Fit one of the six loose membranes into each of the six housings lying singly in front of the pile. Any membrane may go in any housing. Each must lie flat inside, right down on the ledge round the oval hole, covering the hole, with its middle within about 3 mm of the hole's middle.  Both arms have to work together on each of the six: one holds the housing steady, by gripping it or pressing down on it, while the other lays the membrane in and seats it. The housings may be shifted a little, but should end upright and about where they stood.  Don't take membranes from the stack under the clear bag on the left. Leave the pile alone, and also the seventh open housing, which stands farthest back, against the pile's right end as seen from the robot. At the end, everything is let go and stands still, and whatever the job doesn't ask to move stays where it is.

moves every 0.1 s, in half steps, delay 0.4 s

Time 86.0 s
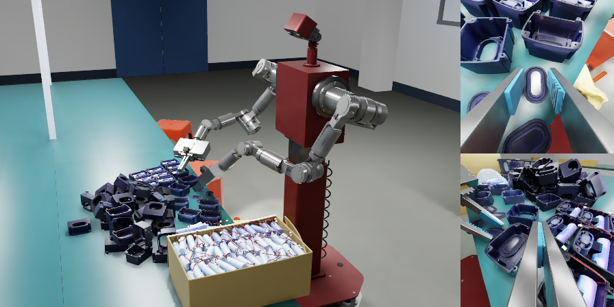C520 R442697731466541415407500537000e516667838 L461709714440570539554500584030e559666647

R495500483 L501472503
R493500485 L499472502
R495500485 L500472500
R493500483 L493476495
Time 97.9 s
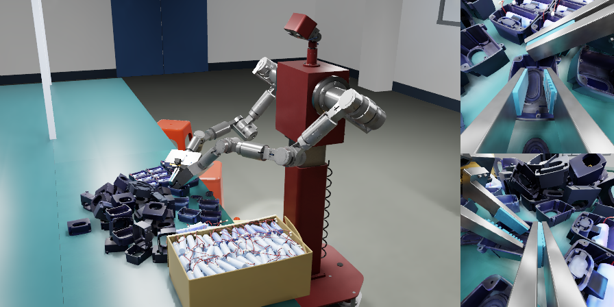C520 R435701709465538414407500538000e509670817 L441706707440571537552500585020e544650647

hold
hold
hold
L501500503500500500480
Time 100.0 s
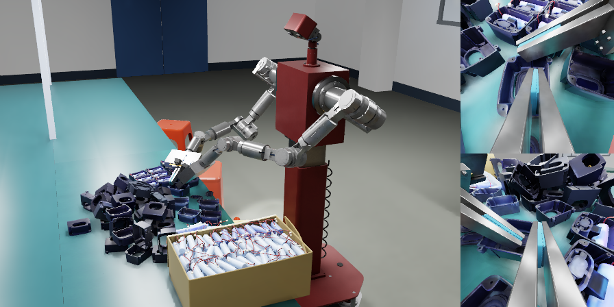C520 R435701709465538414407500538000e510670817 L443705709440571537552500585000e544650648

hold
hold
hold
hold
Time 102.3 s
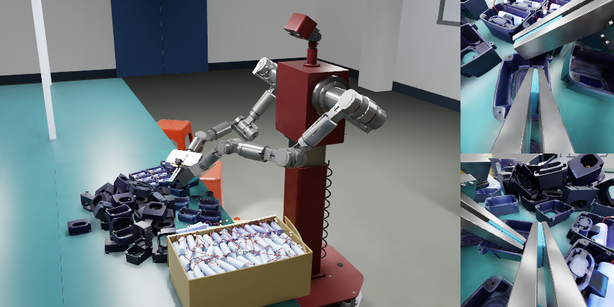C520 R435701709463538415408500540000e510670817 L442706709440570539555500584000e544651647

R502500501 L496504486
R500502500 L496504488
R499504502 L496500492
L496496499
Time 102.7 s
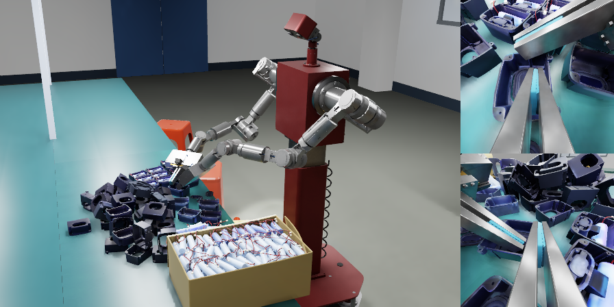C520 R435701709463538415408500539000e510670817 L442707709440569540555499584000e544651646

L494490504
R502504501 L494492504
R500494500 L496486499
R498486499 L498480495
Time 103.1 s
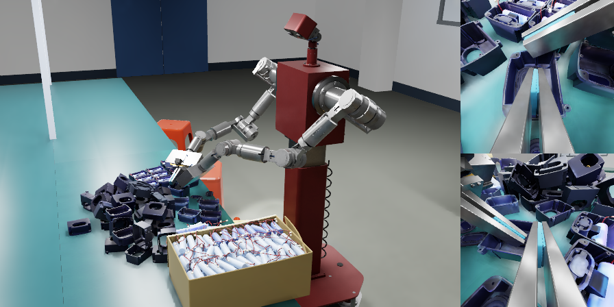C520 R435701709464538415408500539000e510670818 L442707707440570539555500584000e544650646

R500490500 L499482497500500500524
R500494500 L501490498500500500524
R498496499 L500492500500500500510
R498496499 L500492500
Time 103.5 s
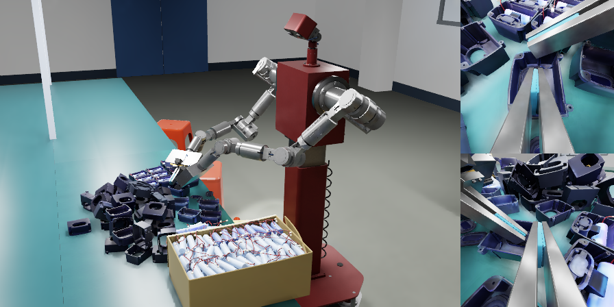C520 R435701709464539415408500539000e510670818 L441706706441571538554500584000e543649646

R500494500 L500492500
R499496502 L500494500
R499498502 L500496500
R500496500 L500496500
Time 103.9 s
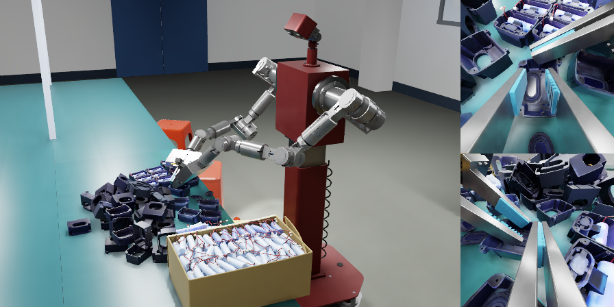C520 R436701709464540416408500539000e509669819 L441703706441571538554500584024e543649645

R500496500 L500496500
L500496500
R498496499 L498494499
R498496499 L500494500
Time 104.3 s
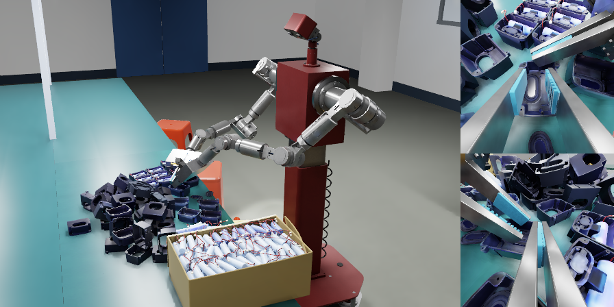C520 R436701710464540416408500539000e509669819 L441702706441571538554500584024e542648645

R500496500 L500494500
L500496500
hold
L500496500500500500518
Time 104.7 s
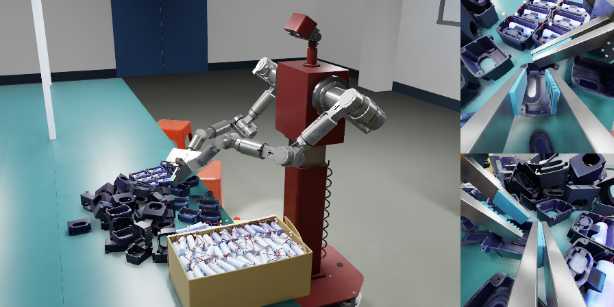C520 R436701710464540416408500539000e509669819 L441701706441571538554500584024e542648645

R500498500 L500496500500500500518
L500496500500500500506
hold
hold
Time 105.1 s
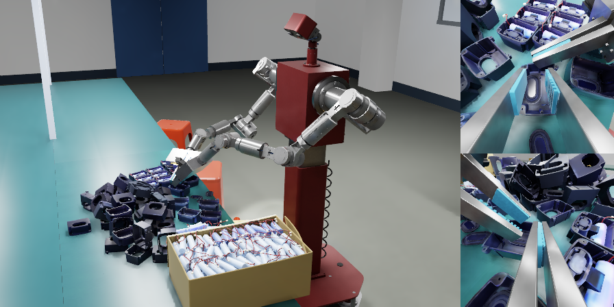C520 R436701710464540416408500539000e509669819 L441700706441571538554500584030e542648645

hold
hold
R501490492497498501500 L508494494498496499500
R500482483496494501500 L518490491497494497500
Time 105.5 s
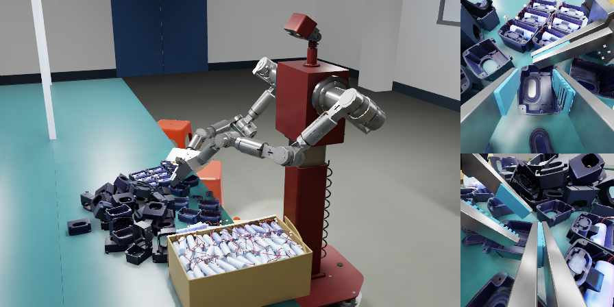C520 R436700710464540416408500539000e509669819 L441699706441571538554500584042e542648644

R499486485 L515496493497496497500
R500492481496496501500 L516498491499494497500
R505498474493492502500 L524498487498490495500
R506498472491492501500 L524500485496490494500
R504496472491492501500 L524500487498492495500
R504496470493490502500 L524500485498490495500
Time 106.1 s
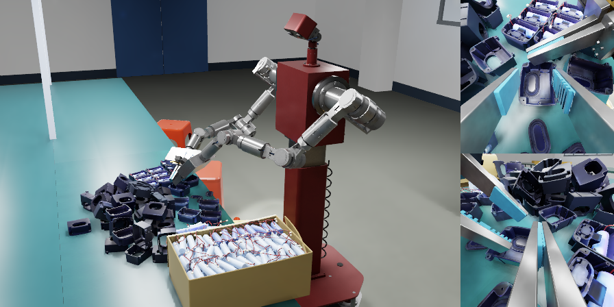C520 R436698707467538414407500536000e508669817 L444697705440572535551500586042e543650644

R504496470493492502500 L524500485498490495500
R504498472491492501500 L524500487498492495500
R506498472491492501500 L523500489498492495500
R505496474494492500500 L520500490498492495500
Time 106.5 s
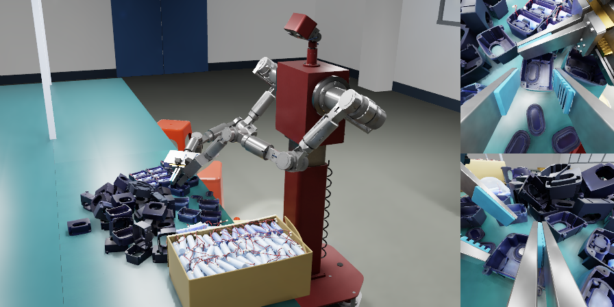C520 R436698702471534410405500531000e508670811 L448697702441575531546500589042e545652643

R502498482496494501500 L516500491498494495500
R501496485496496501500 L513500492497494497500
R503498486496496501500 L515500493499494497500
R503498484496496501500 L515500493499496497500
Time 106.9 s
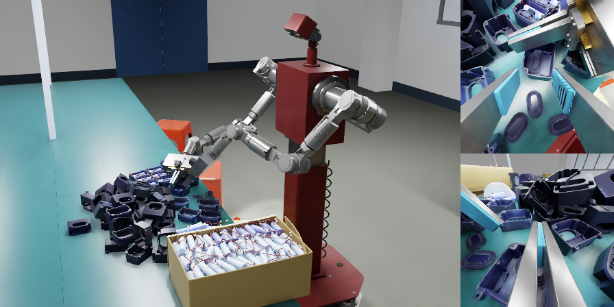C520 R437698696477528407403500524000e508669803 L453697699442578524538499592042e547654643

R503498486496496501500 L513500494499496497500
R500498487 L511500493499494497500
R501498492 L508500494
R502500494499498502500 L508504496499498497500
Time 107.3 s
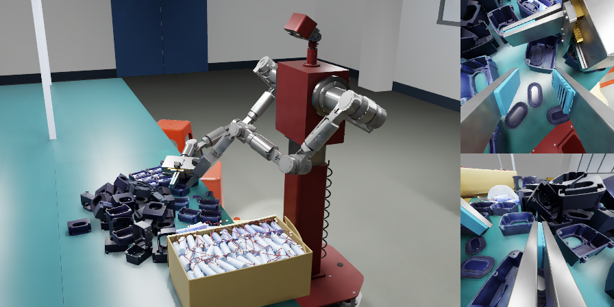C520 R438698693480525405402500520000e507668799 L457697698443580521534500594042e548655643

R499500496 L508506496
R499498496498498499500 L506504496498498499500
L508504496498496499500
R501498496 L508504496
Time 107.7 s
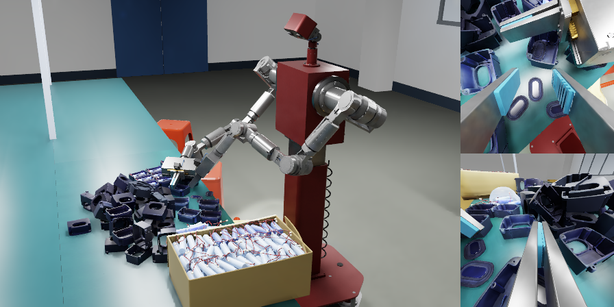C520 R438698691482524405402500519000e506667797 L459697696444581519531500595042e548656643

L505504498
L502504501
L500504500
L500504500501500498500
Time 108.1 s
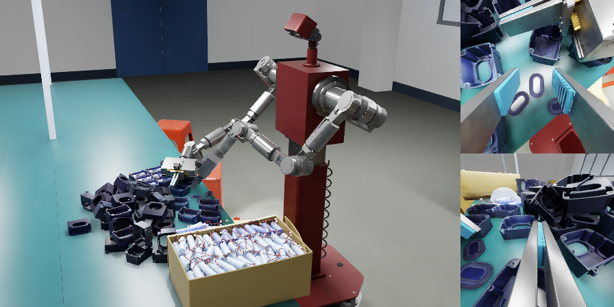C520 R438698690483523404402500518000e505667796 L460698696444581517529501596042e549657644

L500506500
L500506500
L500504500
L500504500
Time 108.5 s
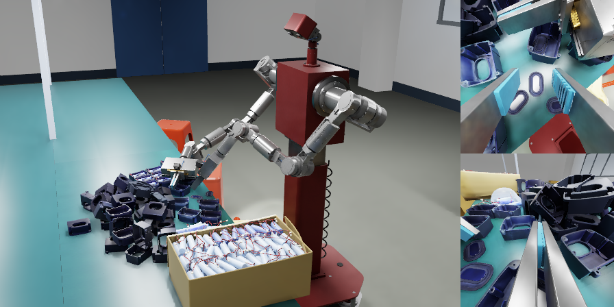C520 R438698690483523404402500518000e505667795 L461699695445582517529501596042e549657644

L500504500
L500506500
L500506500e506506508
L500504500e506506508
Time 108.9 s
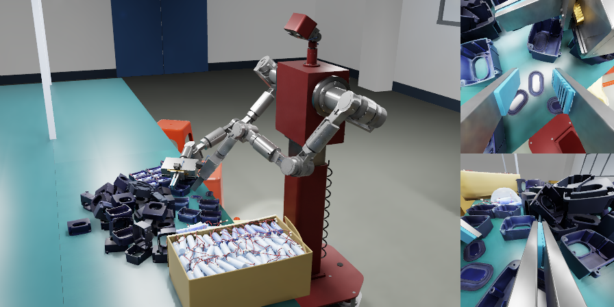C520 R438698690483523404402500518000e505667795 L461700695445582517529500596042e549657644

L501504498
hold
hold
hold
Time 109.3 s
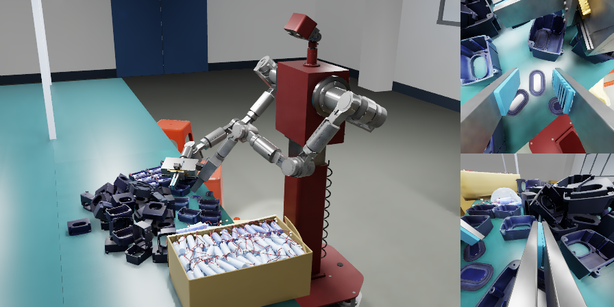C520 R438698690483523404402500518000e505667795 L461701695445582516529500596042e550658644

hold
R500502500 L501508504
R497502501 L500516511500498500500
L501522504
L501522498
R503500499 L501522498
R503500499 L500522500
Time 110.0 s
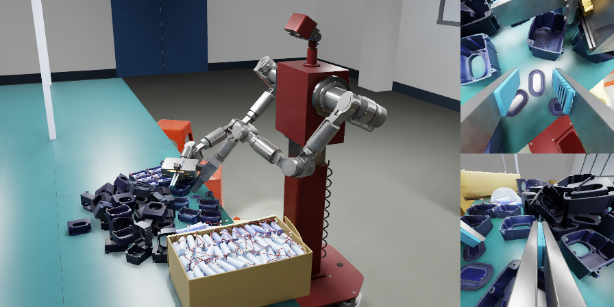C520 R438698690483523404402500518000e505667795 L461702695445582516529500596042e551659644

R500502500 L500516500
L500510500
R502502501 L500508500
R502502501 L501506498
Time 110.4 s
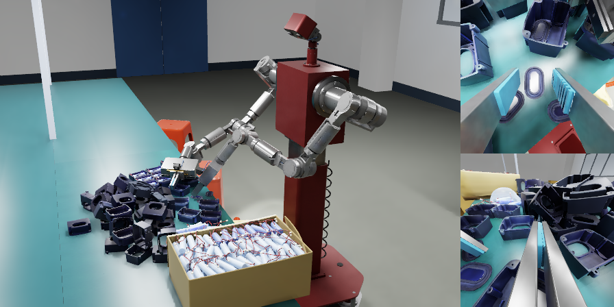C520 R438698690483523404402500518000e505667795 L461707696445582516528500596042e552660645

L500504500500500500480
L500504500500500500480
L500504500500500500492
L500502500500500500493e506504508
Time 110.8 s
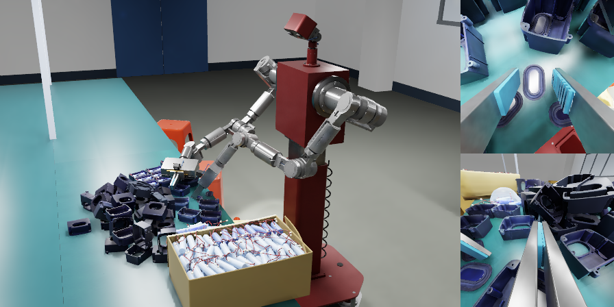C520 R438698690483523404402500518000e505667795 L461709696445582516528500596042e552660645

L500498500500500500493e505502510
L499496502500500500493
R499500497 L499484502
R498498495 L500474500
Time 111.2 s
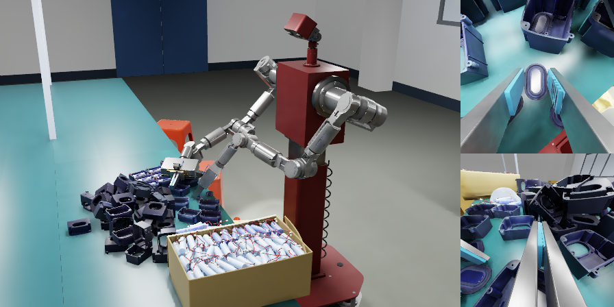C520 R438698690483523404402499518000e505667795 L461709696444582516529500596029e553661645

R498496493 L499472502
R498498495 L500484500
R499500496 L500482500
R500500494 L500476500
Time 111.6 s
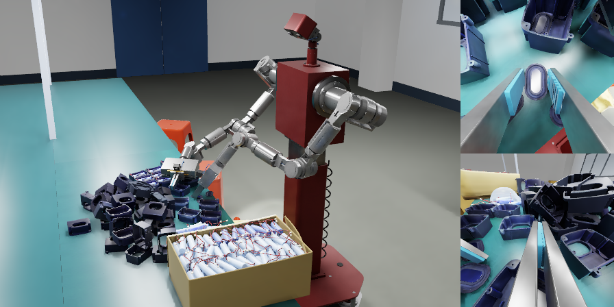C520 R438698690483523404402500518000e505666795 L461708696445582516528501596029e553661646

R500500494 L498474499
R501500492 L496476494500496500490
R499500491 L493476489
R500500494 L494484492e487488489
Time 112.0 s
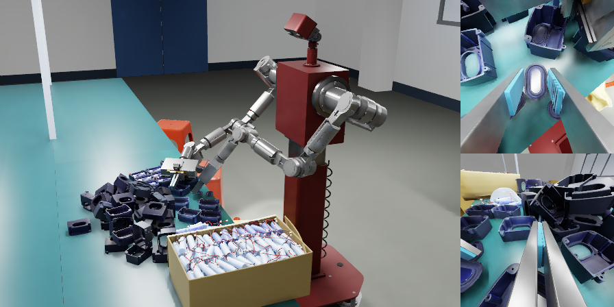C520 R438698688483523404402500517000e505666794 L461703696445582516528501596029e552659646

R500500494 L490492486500496500490e488488487
R500500494 L486498478500492500490
R500498494 L485498476500492500490
L489498483
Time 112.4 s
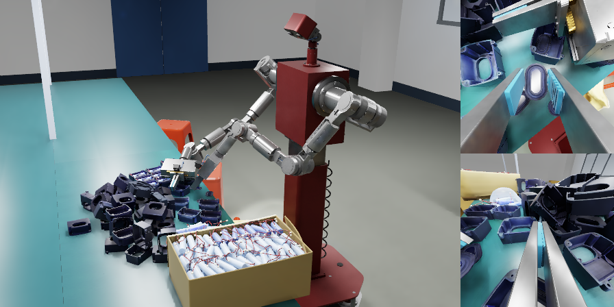C520 R438698687483523404402500517000e505666793 L460698695444582515527500596029e550658646

R499500496 L488496485500494500490
R500500494 L485496482500492500490
R503500492 L484496479500492500490
R500500494 L484496479500492500490e488486487
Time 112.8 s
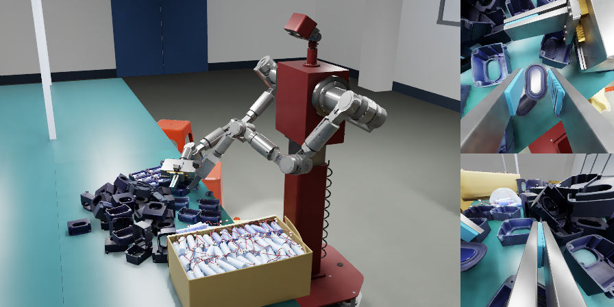C520 R438698686483523404402500517000e504665792 L458697691444582513523501597029e548656645

R500500494 L485496478500492500490e486484486
R500500494 L485496478500492500490
R501500492 L485498478500490500490
R501500492 L485498478500490500490
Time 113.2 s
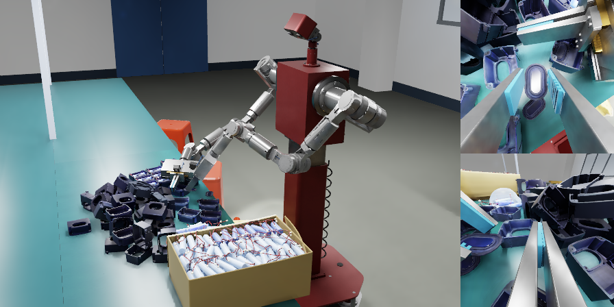C520 R439698685483523404402500517000e504665791 L455697687443582510517501598029e547655644

R500500494 L483496477500492500490
R500500494 L485496478500492500490
R500500494 L486496480500492500490e489486488
R500500494 L488498481500494500490e488484485
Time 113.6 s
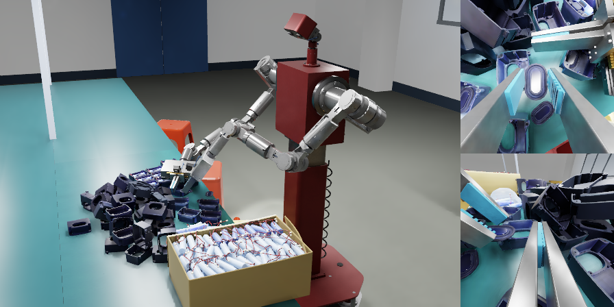C520 R439698683483523404402500517000e504665790 L451697682443582506511501599029e545652642

R499500496 L488498485
R502498494 L490500486500496500490
R500498494 L492500487500494500490
R500500494 L491502488500494500490
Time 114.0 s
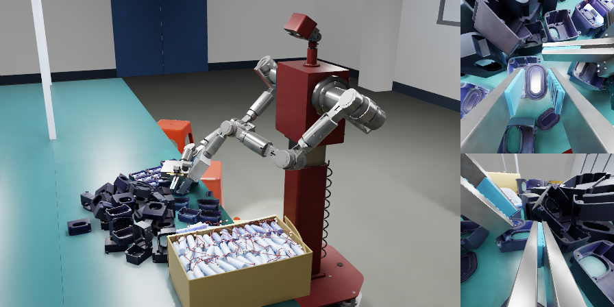C520 R439698682483523404402500517000e504664789 L448696678443582503505500600029e543650642

R501500496 L491502488
R501500498 L496500494
R499502497 L499504497
R499500496 L501508498500498500504
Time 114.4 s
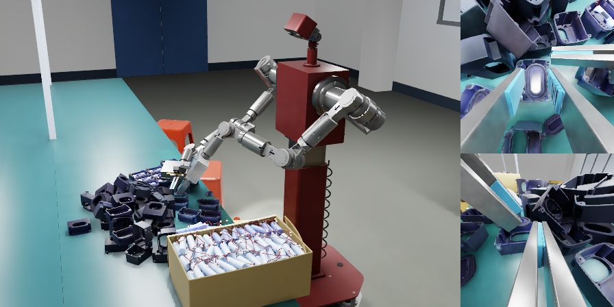C520 R439698681483523404402500517000e504664788 L446696675443582500502501600029e542649640

R501498496 L501510496500498500490
R501500496 L499510496500498500493e499498491
L499508497500500500494e497496490
R499500497 L501506498500500500493
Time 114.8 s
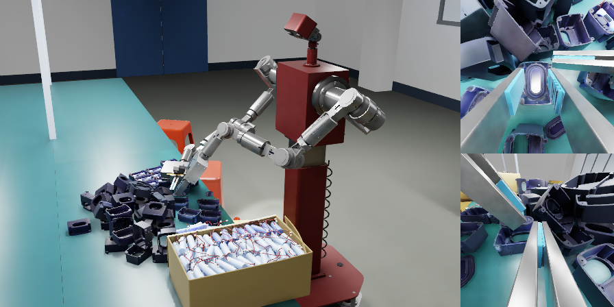C520 R439698680483523404402500517000e504664787 L445696674443582500501501600029e542648640

R499500497e491492501 L501506498
R501502496 L500504500
R501504498 L500504500
R499504497 L500506500
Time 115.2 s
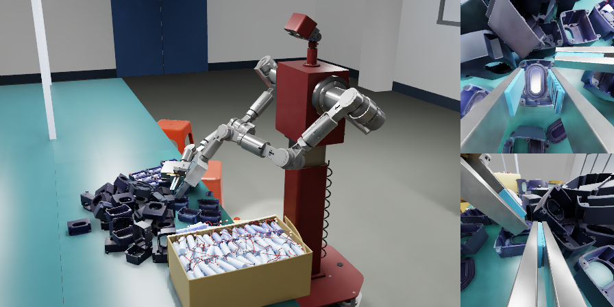C520 R439698680483523404402500517000e504663787 L445698673443582499500500600029e542648639

R499504496 L500506500
hold
R501502498
R501504498
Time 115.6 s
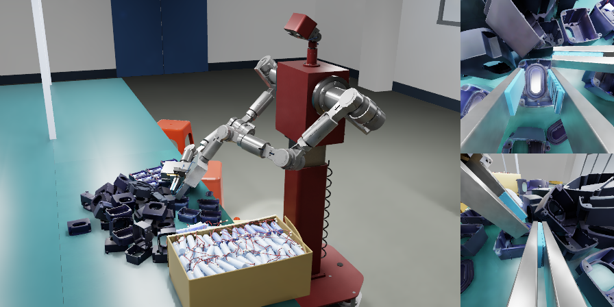C520 R439698679483523404402500517000e503663787 L445699673443582500500500600029e542648639

R501504498
R501504498
R502504501
R502504501
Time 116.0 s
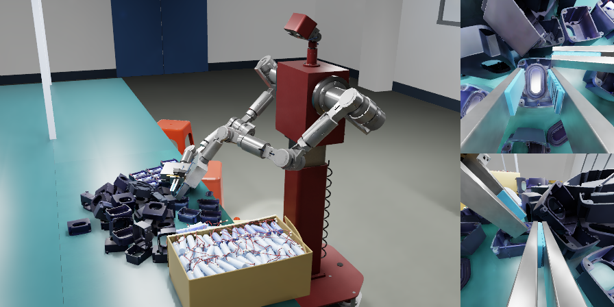C520 R439699679483523404402500518000e503662786 L445700673443582500500500600029e542649639

R502504501
hold
hold
hold
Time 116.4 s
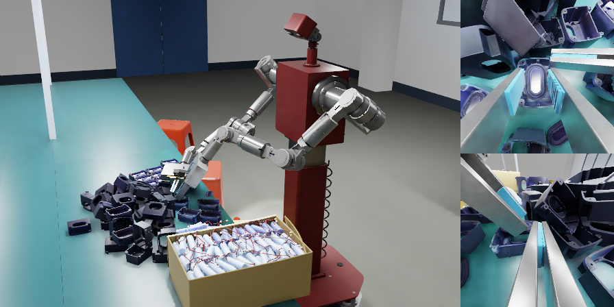C520 R439700678483523404402500518000e503662786 L445700673443582500500500600029e542649639

hold
R495498496499498502500 L497502501
R491496495500496500500 L497502501500498500490
R493496495 L498504499
R499500497 L501508498
R500504500 L503510497
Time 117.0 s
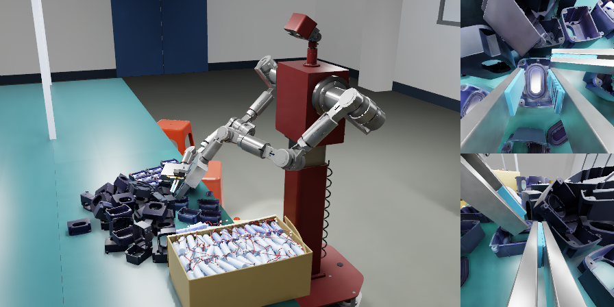C520 R439700679483523404402499517000e503662785 L445700673443582499499500600029e542649639

R500504500 L503510499
L501506498
R501502498 L500506500
L499508502
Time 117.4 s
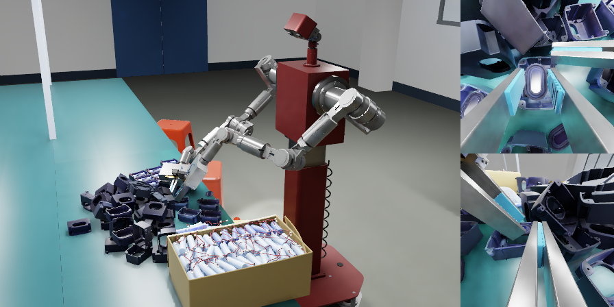C520 R438700678484523404401499516000e501659783 L445701673443582499499500600029e542649640

R500502500 L501506504
R502504501 L499506502
R502504501 L499506502
hold
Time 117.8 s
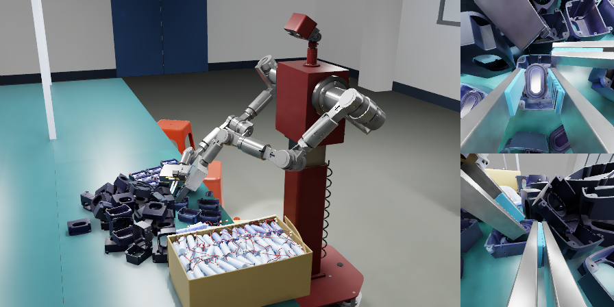C520 R438701678484523404401500516000e501659783 L445703672443582499499500600029e543649640

L499502502
R501502498 L500504500
L500506500
L500506500
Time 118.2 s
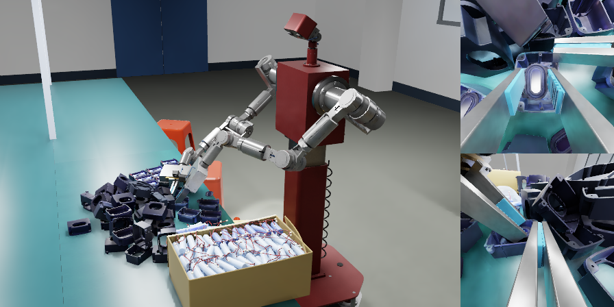C520 R438701678484523404401500516000e501659782 L445704673443582499498501600029e543650640

R500502500 L500504500
L500504500
L500504500
R500502500 L501504503
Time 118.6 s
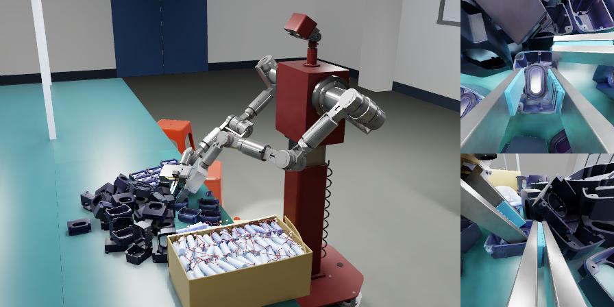C520 R438701678484523404401500516000e501659782 L445705673443582499498500600029e543650640

L501502503
L500504500
L500504500
hold
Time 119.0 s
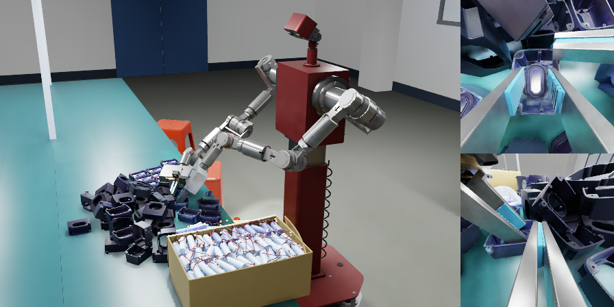C520 R438701678484522404401500516000e501658782 L445706673443582499498501600029e543650640

hold
hold
hold
L497498497
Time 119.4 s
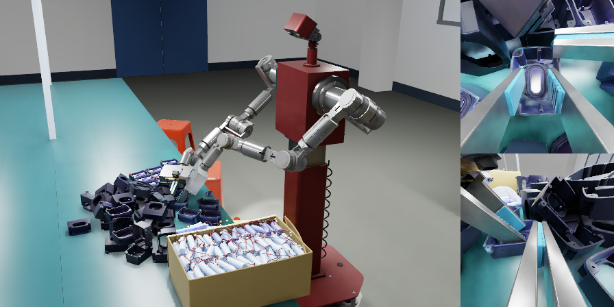C520 R438701678484522404401500516000e501658782 L445707673443582499498501600029e544650640

R500498500500498500500 L495494496500496500490
L497496497
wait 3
R500498500500498500500 L502502501500500500514
L504504501500500500505
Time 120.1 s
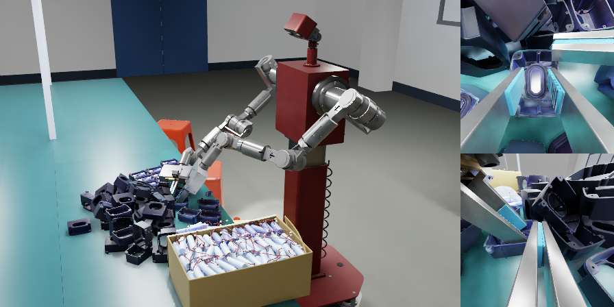C520 R438701678485522404401500515000e500658781 L445706673442582498497500600029e543650641

R499500497 L504502501
Re491488490 L502502501
L498500499
L500498500500498500484
